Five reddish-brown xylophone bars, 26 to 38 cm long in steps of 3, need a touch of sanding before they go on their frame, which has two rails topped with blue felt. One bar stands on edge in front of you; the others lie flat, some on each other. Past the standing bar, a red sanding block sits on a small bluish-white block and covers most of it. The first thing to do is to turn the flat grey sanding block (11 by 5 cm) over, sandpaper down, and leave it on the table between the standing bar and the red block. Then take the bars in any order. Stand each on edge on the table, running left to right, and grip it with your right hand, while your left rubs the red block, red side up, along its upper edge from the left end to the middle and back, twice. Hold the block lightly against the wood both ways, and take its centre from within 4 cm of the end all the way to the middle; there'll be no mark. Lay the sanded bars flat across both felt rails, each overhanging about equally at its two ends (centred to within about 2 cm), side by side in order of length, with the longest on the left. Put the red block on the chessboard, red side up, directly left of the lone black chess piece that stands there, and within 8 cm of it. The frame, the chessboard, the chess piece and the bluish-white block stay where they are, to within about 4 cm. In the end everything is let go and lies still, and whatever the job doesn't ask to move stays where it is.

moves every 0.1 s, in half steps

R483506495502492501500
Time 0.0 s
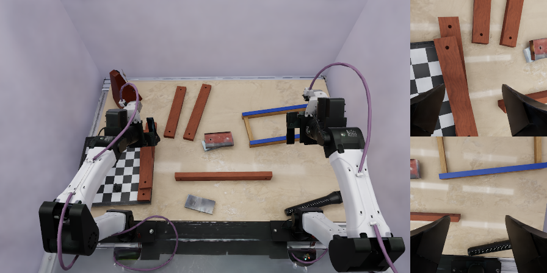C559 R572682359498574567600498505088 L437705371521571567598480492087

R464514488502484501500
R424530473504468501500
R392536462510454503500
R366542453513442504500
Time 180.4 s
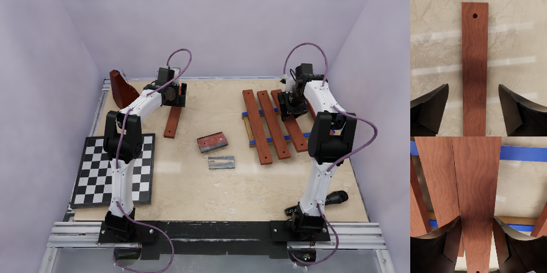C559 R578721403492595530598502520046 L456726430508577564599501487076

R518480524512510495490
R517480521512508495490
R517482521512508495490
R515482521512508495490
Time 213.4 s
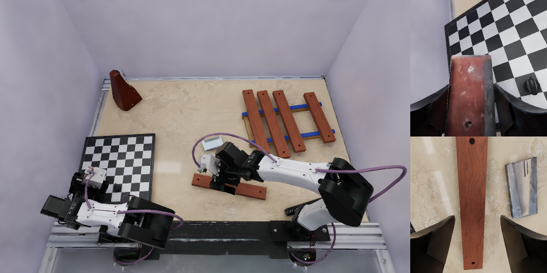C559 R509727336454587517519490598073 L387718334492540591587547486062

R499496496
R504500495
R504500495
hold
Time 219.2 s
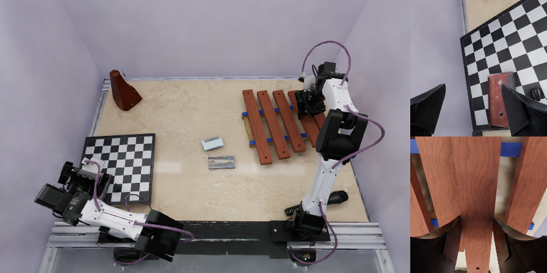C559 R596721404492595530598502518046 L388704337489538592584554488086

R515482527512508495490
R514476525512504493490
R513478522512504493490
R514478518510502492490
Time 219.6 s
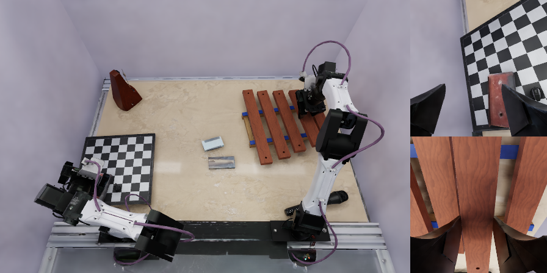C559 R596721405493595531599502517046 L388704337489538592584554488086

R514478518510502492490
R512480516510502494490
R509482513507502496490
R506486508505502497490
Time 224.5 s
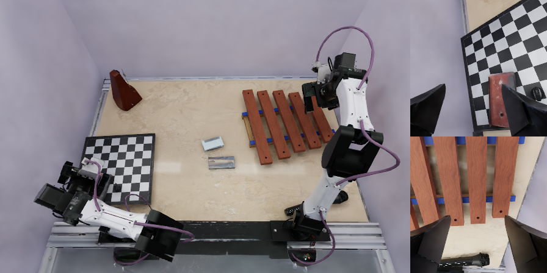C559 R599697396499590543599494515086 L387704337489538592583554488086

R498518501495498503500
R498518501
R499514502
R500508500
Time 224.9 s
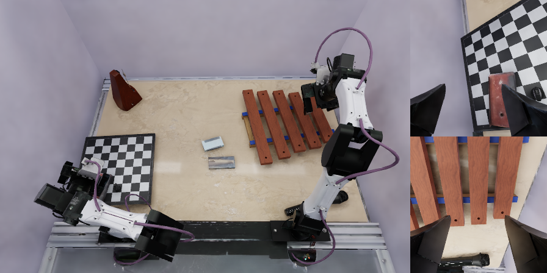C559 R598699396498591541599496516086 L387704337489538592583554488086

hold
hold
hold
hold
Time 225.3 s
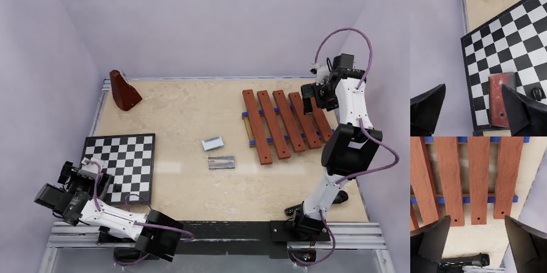C559 R598700396497591541599496516086 L387704337489538592583554488086

hold
hold
hold
hold
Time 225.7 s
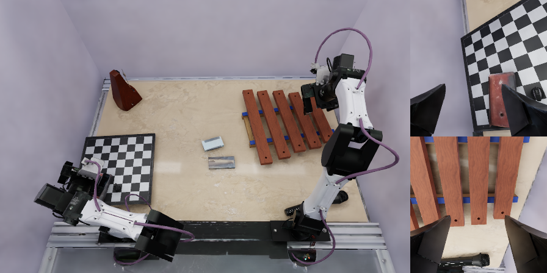C559 R598700396497591541599496516086 L387704337489538592583554488086

hold
hold
hold
hold
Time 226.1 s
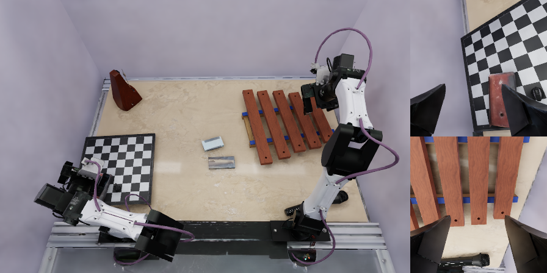C559 R598700396497591541599496516086 L387704337489538592583554488086

done
